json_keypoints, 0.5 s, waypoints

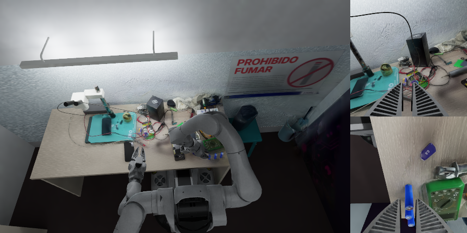R 345 -166 75, -1 -53 -85, 100 -1 0, 29. L 370 271 184, 93 -2 -37, -13 -95 -28, 17. Camera -146 49 1367, 53 -1 -85, -6 -100 -2
{"right": {"points": [345.8, -102.4, 176.8, 320.7, -165.5, 74.9, 369.5, -166.2, 75.0]}, "left": {"points": [258.4, 272.9, 228.4, 367.4, 253.1, 178.5, 372.1, 288.9, 188.8]}}

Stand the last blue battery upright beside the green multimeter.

{"right": {"points": [456.4, -135.9, 276.8, 453.5, -170.7, 159.9, 491.4, -188.9, 172.6]}, "left": {"points": [258.4, 273.2, 228.5, 367.3, 253.0, 178.5, 372.2, 289.3, 188.9]}}
